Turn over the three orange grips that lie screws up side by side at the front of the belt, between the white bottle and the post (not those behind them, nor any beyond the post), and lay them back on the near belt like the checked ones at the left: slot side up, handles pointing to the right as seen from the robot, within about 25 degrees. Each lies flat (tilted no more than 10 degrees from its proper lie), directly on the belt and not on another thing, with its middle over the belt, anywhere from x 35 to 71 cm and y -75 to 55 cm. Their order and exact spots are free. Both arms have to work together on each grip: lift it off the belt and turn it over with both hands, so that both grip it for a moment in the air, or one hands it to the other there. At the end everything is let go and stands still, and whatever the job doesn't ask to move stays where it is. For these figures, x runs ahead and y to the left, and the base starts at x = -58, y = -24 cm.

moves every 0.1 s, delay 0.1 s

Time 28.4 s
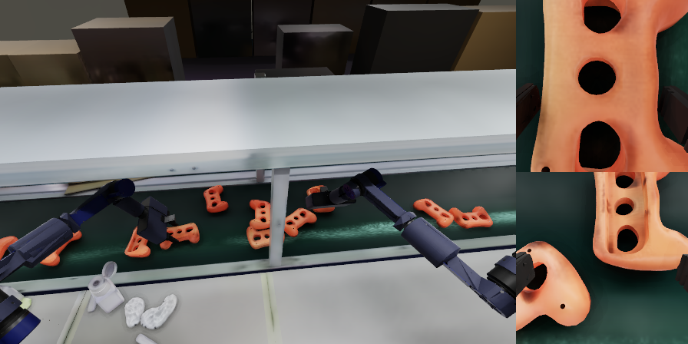C540 R562682416494582557599500511081e617617301 L424695391549587512524500403069e371618297 E500539

R495498485495500508500 L500485500
R490496470489499516500 L500470500
R486492455483499524500 L514462489506504496490
R480488444479500530500 L528459478511508491490
R477484443478500531500 L535469467514510488490
R475482443478500531500 L542476462516511487490
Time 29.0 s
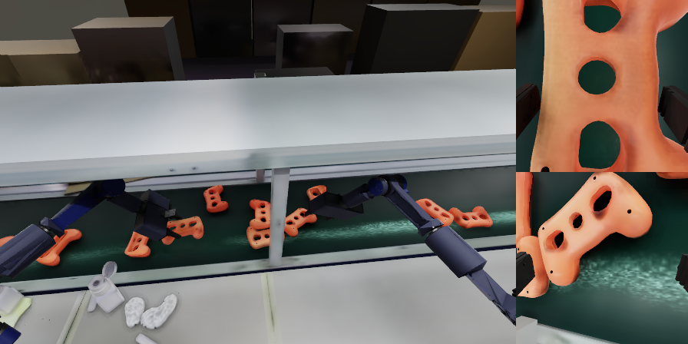C540 R553677394458585532590542505081e626622294 L434677384558580517516509402069e364621290 E500539

R473479444478500531500 L544479459516512487490
R471477444477499532500 L544479459516512487490
R469475444477499532500 L545478460516512486490
R469475445478500532500 L545478460516512486490
R468474446478500532500e478531463 L545477460516512486490
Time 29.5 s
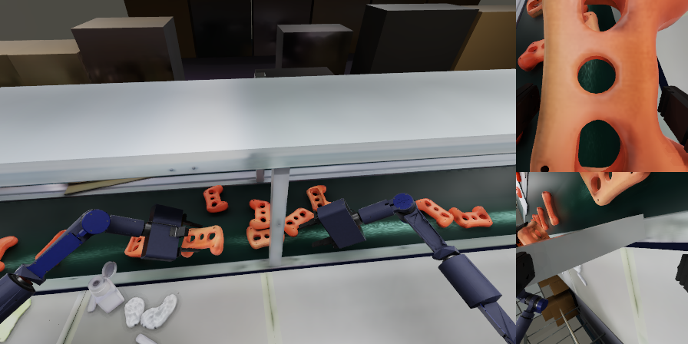C540 R537664363414552501550584478081e627633280 L457664363580556523499539408069e360634270 E500539

R468473446477499532500e472531460 L546477459516513486490
R468473447478499531500 L546477459516512486490
R469475448479499530500 L546476460516512486490
R473482463485499521500 L544477461515512487490
R477489477491500512500 L543477462515512487490
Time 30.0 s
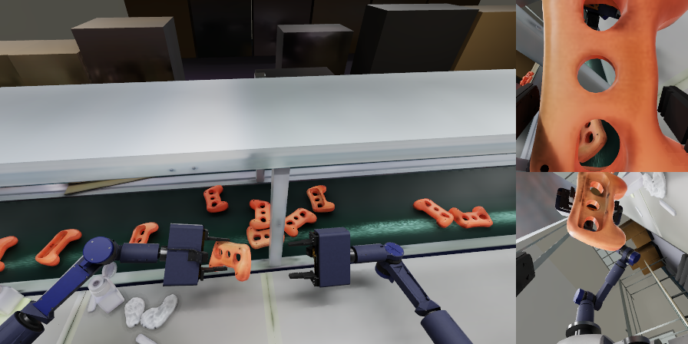C540 R520650335401495490502582443081e613647260 L482651341596526514492568427069e369644256 E500539

R484493489496500506500 L533482471511509489490
R491497496 L523487480507506492490
R496498499 L512493490504503497490
L503498498
hold
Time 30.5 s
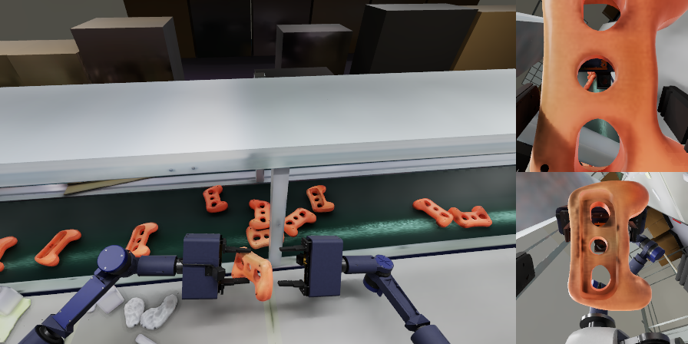C540 R514647331401486490495579439081e607649254 L495644330599510505495580440069e379648252 E500539

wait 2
R489493495502501499500
R477486489504501497500
R472487488503500498500
R471490490
R478494493
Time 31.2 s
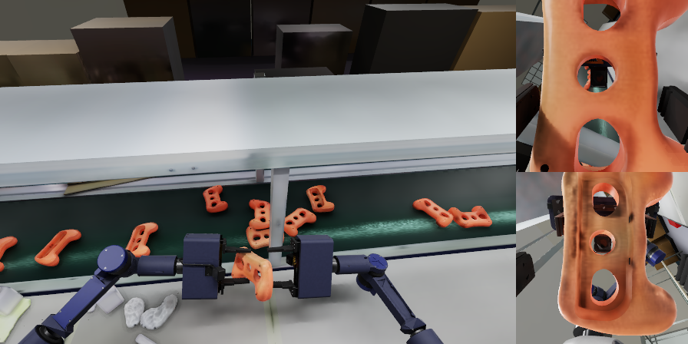C540 R505642327401489490497581442081e605650252 L495644330599510505495580440069e379648252 E500539

R485496495
R492498498500500500471
R498499500500500500471
R500500500500501500484
R500500500500501500484
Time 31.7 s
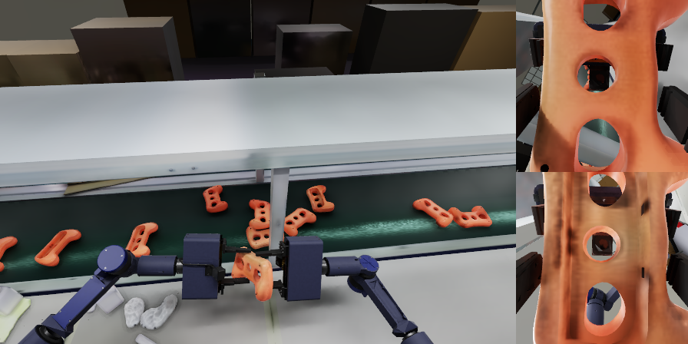C540 R499641325401489490497581442069e602650251 L495644330599510505495580440069e379648252 E500539

R500500500500500500484
hold
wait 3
L500500500500500500514
L500500500500500500513
L500500500500500500507
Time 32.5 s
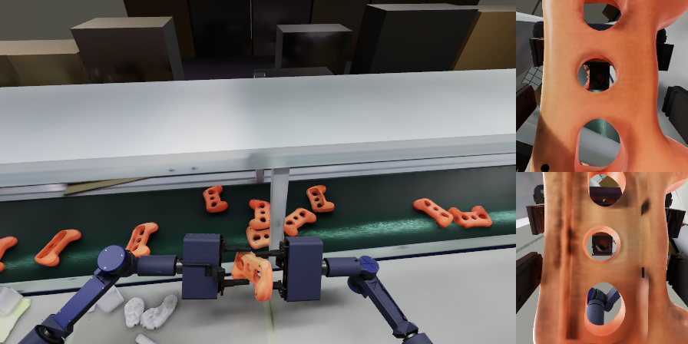C540 R499641325401489491496581442069e602650251 L495644330599510505495580440077e378648252 E500539

hold
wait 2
L489498498
L478496496
R515508501504499493490 L476503508493496504500
R529515503508499486490 L478510521486492508500
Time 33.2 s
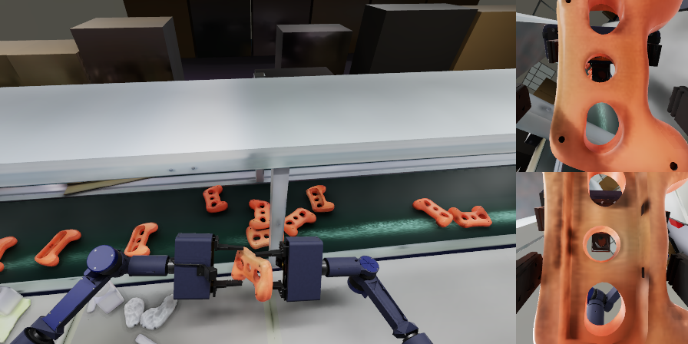C540 R500641325401491490498582443069e604650252 L490643330599511506495578438081e376647252 E500539

R544522509512499478490 L493519534484489511500
R555528512515499472490 L508525543481488513500
R559529520518499469490 L513525544481488513500
R558530526518498467490 L513524545482488513500
R554527534518498466490 L513524545481488513500
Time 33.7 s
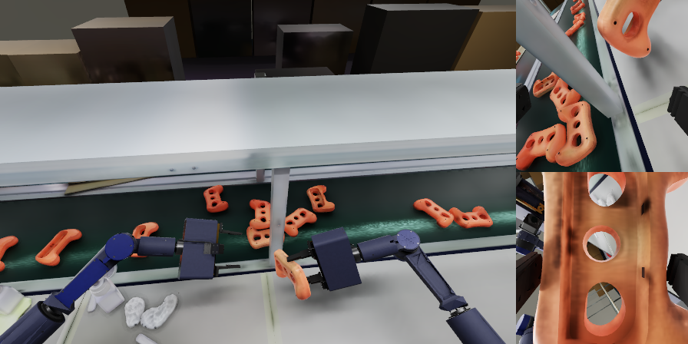C540 R526655332409540492540585465069e627643261 L489656350591538518497549413081e376642265 E500539

R551525539519499466490 L513523545481488513500
R547523546519499467490 L513523545481488513500
R543521550518498467490 L514523544481488513500
R538519554518498467490 L514521541482489512500
R534517556518498468490e483485531 L514519538484490511500
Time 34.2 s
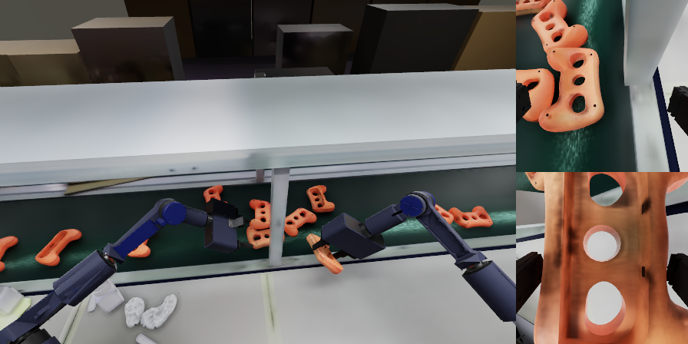C540 R552669356452587513586550491069e638629279 L495670374573566518512513402081e393632288 E500539

R533516557518498468490e478488527 L513515526490494507500
R532516557518498468490 L511511515495497503500
R529522553516498471490 L509508507497498502500
R526529548515499473490 L506507502
R515533528509499484490 L503503501
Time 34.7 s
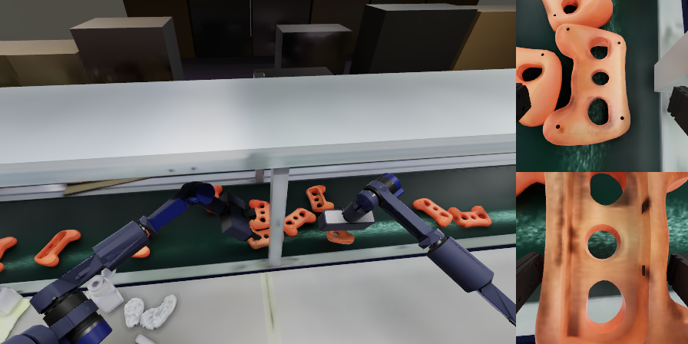C540 R571681386506591542600493502069e628623292 L501678384564575514521500402081e408622300 E500539

R504534510503499494490
R502526503
R500516500
R500508500
Re497504497
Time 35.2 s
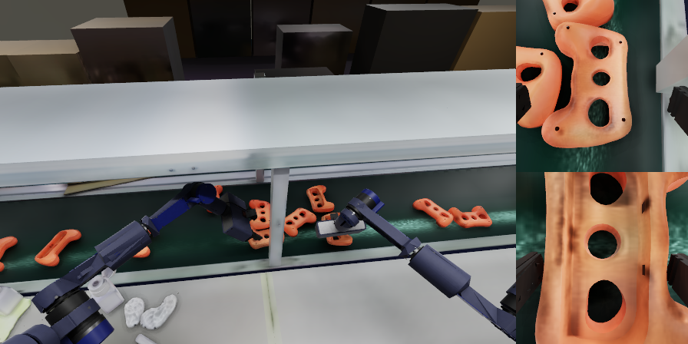C540 R574694391515587547598482502069e621625292 L501678384564576514521500402081e409621300 E500539

Re497504497
hold
hold
hold
R500500500500500500514 L510510501501500496500
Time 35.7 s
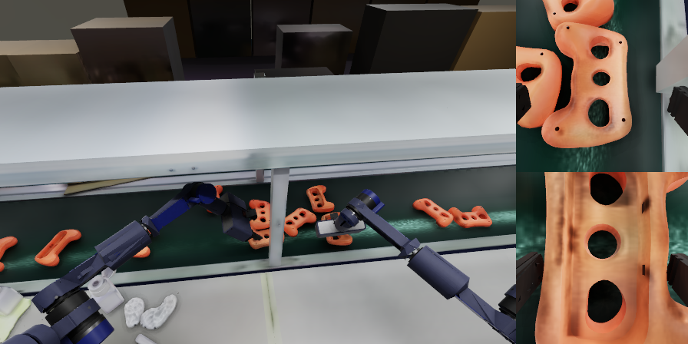C540 R574694392515587548598482502069e621626292 L501678384564576514521500402081e410621300 E500539

R500500500500500500514 L520520501501499492500
R500500500500500500507 L520523500500499494500
L517522501500500497500
R498489496 L513516502
R497479492 L510511501
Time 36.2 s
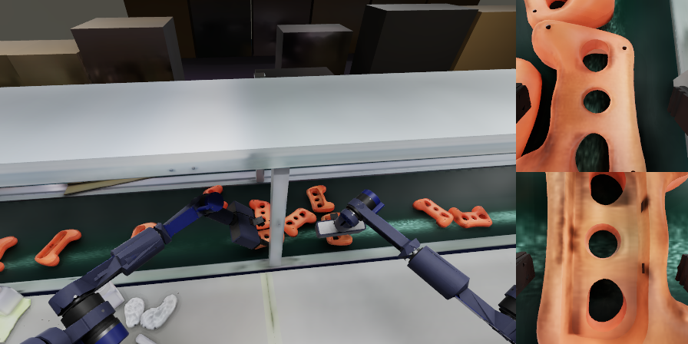C540 R573693391515587548598482502081e621626291 L509689385570570515521500402081e418621299 E500539

R488471482500502507500 L508510501
R482466473500503513500 L507510501
R475474468500505520500 L507509502
R468481464500508526500 L507509501
R475488471500506521500 L505504501500500499471
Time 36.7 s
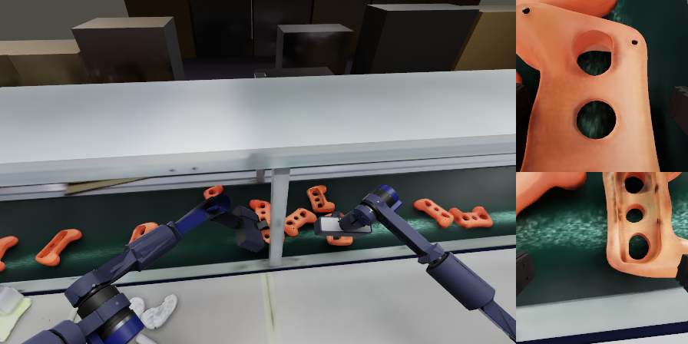C540 R563678378497588547600507495081e628628286 L513695386570570515521500402081e426616300 E500539

R483493481500503514500e504514478 L502500501500500499471
R492497490500501506500e499509487 L501499500500499500483
R499500497 L500499500500500500483
L500500500500500500483
hold
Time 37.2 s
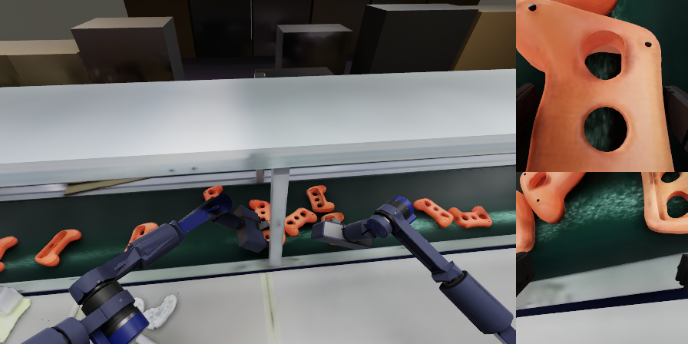C540 R557676371483586548597524491081e631633277 L514695386571569515521500402069e428615301 E500539

hold
hold
hold
R489495491500503507500 L500488500
R479489481500505514500 L500475500
R467484469500505519500 L487466498495493496490
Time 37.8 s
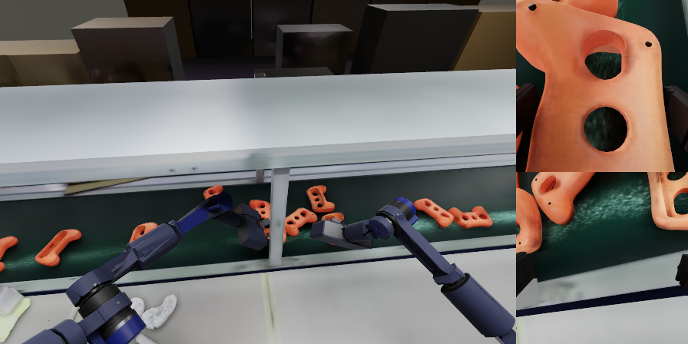C540 R553674369479585549594531488081e630635275 L514691386571569516522500402069e424618299 E500539

R459479461500505523500 L473459498491486492490
R456477458500505523500 L461469494487480488490
R456476459500506521500 L455478492484475485490
R455475460500505520500e475522459 L460482482481477482490
R455475460500505520500e471521455 L468482473479480480490
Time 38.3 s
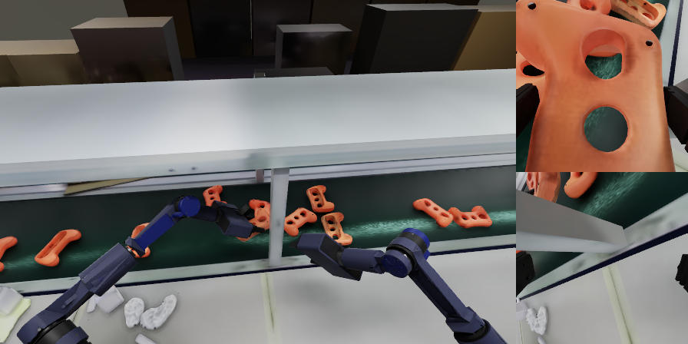C540 R530661348452570553572566479081e626644256 L499672383578557526549469419069e402633287 E500539

R455475460499505519500 L474482467478481479490
R455475460500505518500 L478481463478482478490
R455474461500505519500 L480481461478483477490
R455474460500505519500 L482482459478484477490
R456474461500505518500e459500440 L484482457478485477490
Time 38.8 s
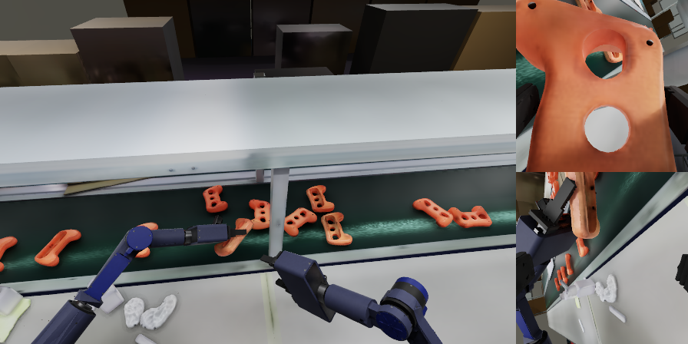C540 R506647327436549559541587473081e610651232 L486660365587535535547421462069e394648258 E500539

R456475462499504518500 L485481456479485476490
R464484475499503513500 L486481456478485476490
R472492488500502508500 L486482456478485476490
R483497498500501504500 L486482457479485476490
R491501502e489499497 L486482458479485477490
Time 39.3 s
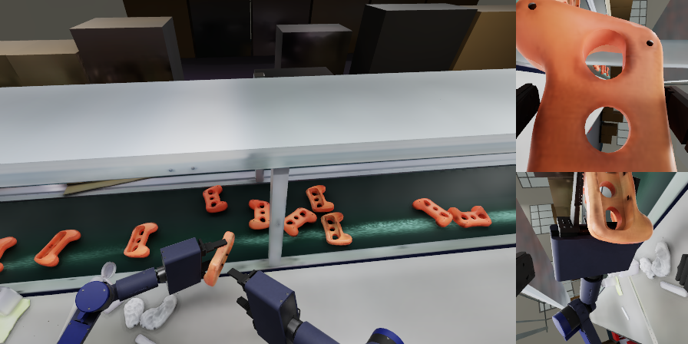C540 R487637314429532563518594472081e594650210 L477649342586513550509401509069e399652222 E500539

R496501502e493499497 L490487468484489483490
L493493477489493488490
L496496489494496494490
L500499497
hold
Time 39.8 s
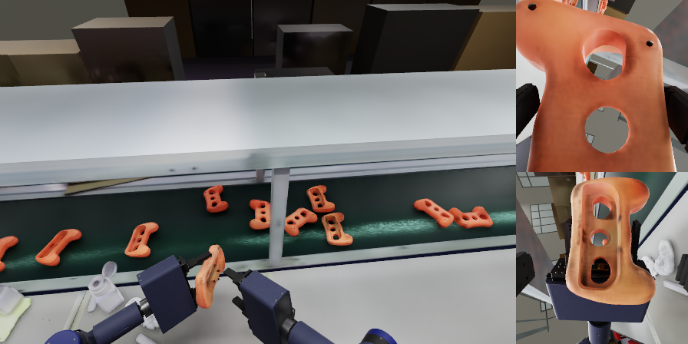C540 R485638315429532563517594471082e590650210 L473644330579506561483406531069e409647199 E500539

hold
hold
R488502507
R477504515499500499500
R474505516
R475506514
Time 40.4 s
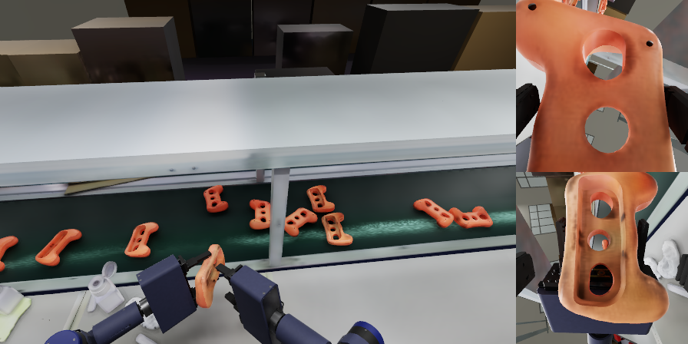C540 R479639319430533563518594470082e585649212 L473643330579506561483406531069e409647199 E500539

R481506510
R486504507
R493502504500500500471
R499499501500500500471
R500500500500500500484
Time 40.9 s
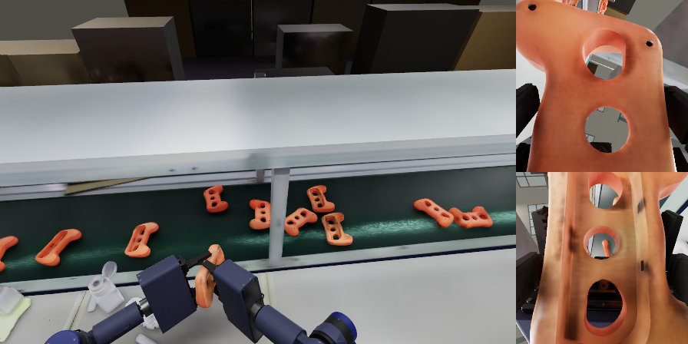C540 R471642323429533563518594471070e578649216 L473643330579506561483406531069e409647199 E500539

R500500500500500500484
R500500500500500500484
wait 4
L500500500500500500514
L500500500500500500513
L500500500500500500507
hold
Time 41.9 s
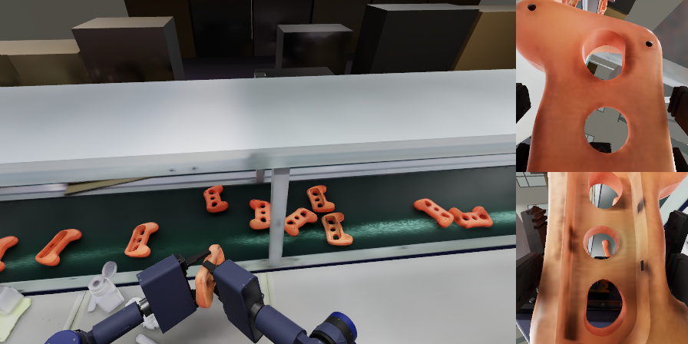C540 R471642323429533563518594471069e578649217 L473643330579506561483406531081e409647198 E500539

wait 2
L491500495
L481500490
R499509513502496492490 L473501485
R499519526504493483490 L468501482
R499528542506490474490 L474501485
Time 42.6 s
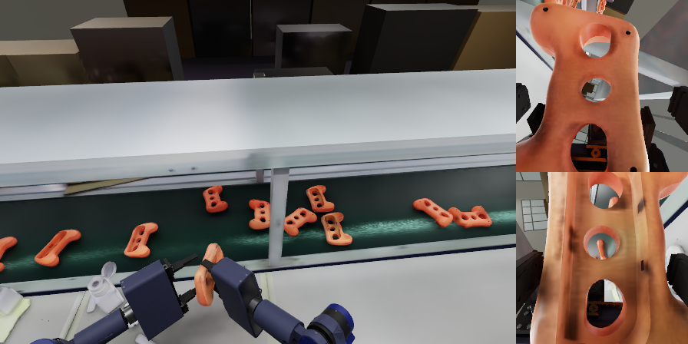C540 R471644326430538560527592473069e578649224 L464643326579505561483406530081e404646195 E500539

R499535551508487468490 L481501489
R499534555509486467490 L491500494
R499535555508486466490e481477570 L498501498
R500533555509487466490e476471563
R499532553508487466490
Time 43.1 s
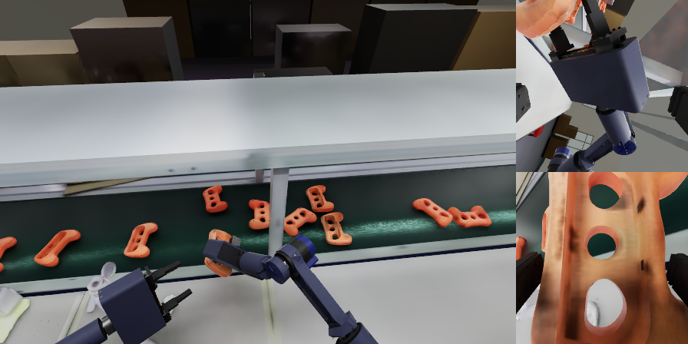C540 R471666353450569552581559499069e572642262 L457643322579505562482406531081e400644190 E500539

R501529552508486465490
R502525551509486466490
R509522544509487467490
R514518537508487467490
R510524522505492480490
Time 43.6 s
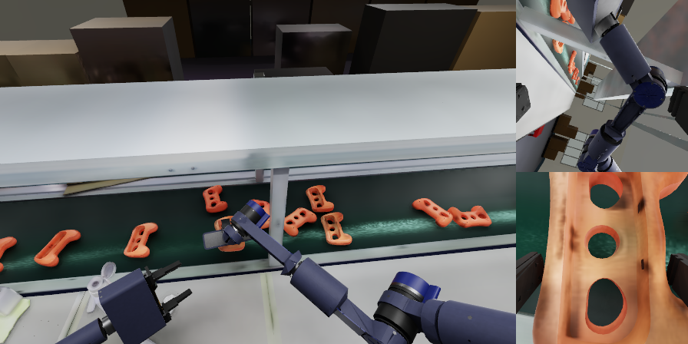C540 R475682379487582556596496528069e557620287 L457643322579505562482406531081e400644190 E500539

R502530508502497494490
R502526502
R499515500
R499507500
hold
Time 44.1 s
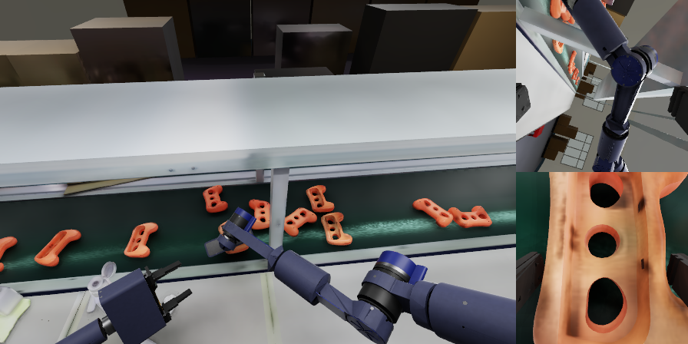C540 R477694383494581558593483533069e549610291 L457643322579505562482406531081e400644190 E500539

hold
hold
R500500500500500500514
R500500500500500500514
R500500500500500500507
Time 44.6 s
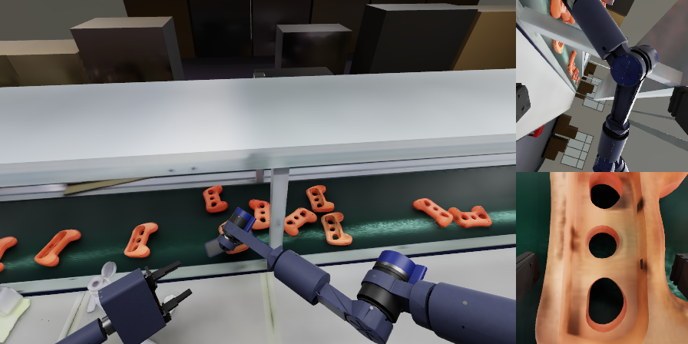C540 R477694383494581558593483533078e549610291 L457643322579505562482406531081e400644190 E500539

hold
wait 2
R501488494
R502475488
R502462479
R503452473
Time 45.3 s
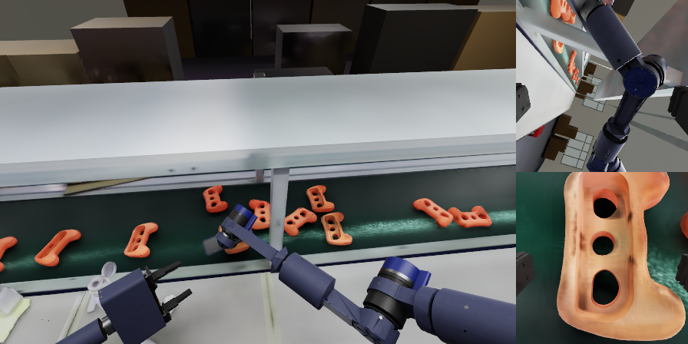C540 R477685379494581558593483533081e553615290 L457643322579505562482406531081e400644190 E500539

R503461477
R502472484
R501487492
R500497499
hold
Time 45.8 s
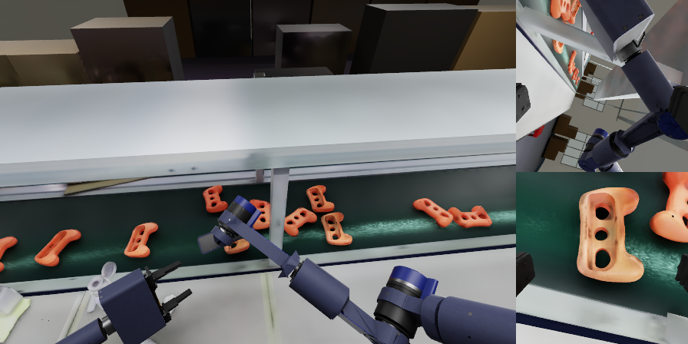C540 R477669371494581559593483533081e559620288 L457643322579505562482406531081e400644190 E500539

hold
hold
hold
hold
hold
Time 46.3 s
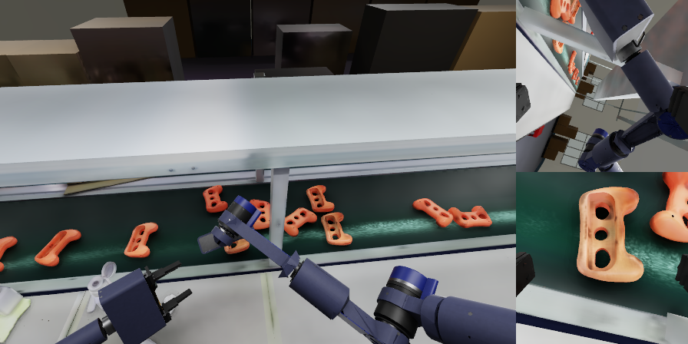C540 R477669371494581559593483533081e559620288 L457643322579505562482406531081e400644190 E500539

hold
hold
hold
hold
hold
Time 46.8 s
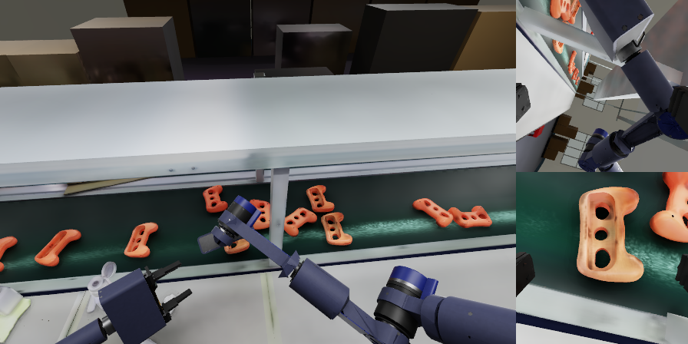C540 R477669371494581559593483533081e559620288 L457643322579505562482406531081e400644190 E500539

hold
hold
hold
hold
hold
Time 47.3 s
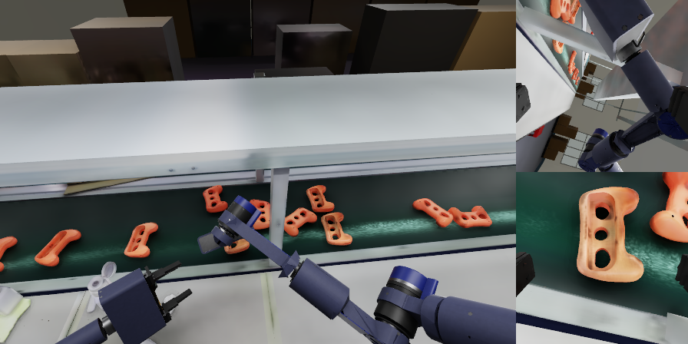C540 R477669371494581559593483533081e559620288 L457643322579505562482406531081e400644190 E500539

done
